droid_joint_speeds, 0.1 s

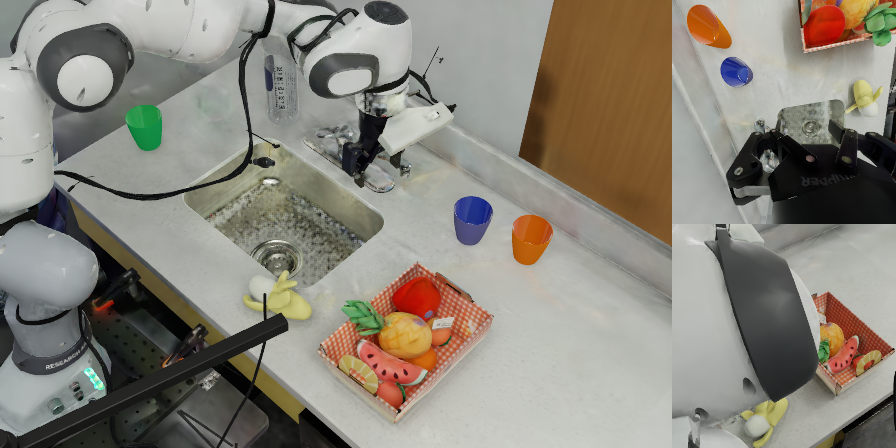R joints 17 19 -41 -107 13 120 -108, 576 -218 204, -2 -3 -100, -98 19 1, 80. Camera -265 -872 1288, 49 44 -75, 67 -74 0

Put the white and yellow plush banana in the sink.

[-0.10, -0.67, -0.08, -0.88, -0.59, 0.37, -0.37, 0.09]
